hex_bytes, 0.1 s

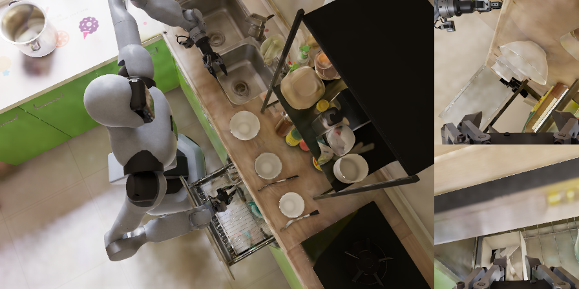R 89 1586 157, 56 66 50, 44 28 -86, 23. L 20 1306 646, 50 21 -84, 57 66 50, 85. Camera 1873, 0 97 24, 100 0 0

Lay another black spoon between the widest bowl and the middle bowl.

6BB79091383B74882EBBB8008008008008008000AB
